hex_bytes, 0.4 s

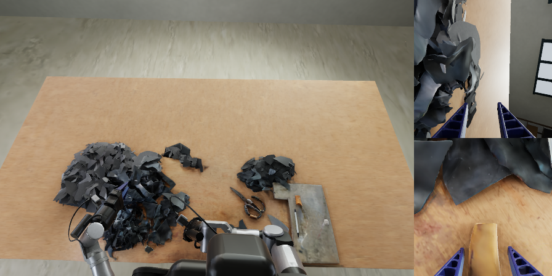R -108 1316 207, -45 85 29, 54 0 84, 47. L -405 1148 371, 20 41 89, 9 -91 40, 33. Camera 1333, 0 87 49, 100 0 0

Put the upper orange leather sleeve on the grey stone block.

8018008147FB7F9810B0F800800800800800800ABF
